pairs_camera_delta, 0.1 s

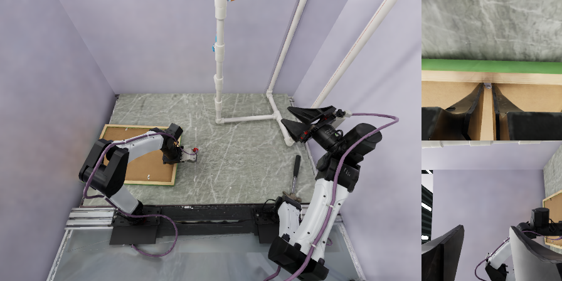R 247 -79 561, -52 -73 44, -2 53 85, 52. L -193 108 900, 17 50 85, -2 87 -50, 10. Camera 855, 2 -52 -86

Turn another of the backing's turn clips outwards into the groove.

R: position x=+0 y=+0 z=+0 grip=+1 | L: position x=-4 y=+19 z=+5 rotation rx=-4.0 ry=-0.2 rz=+0.6 grip=-10
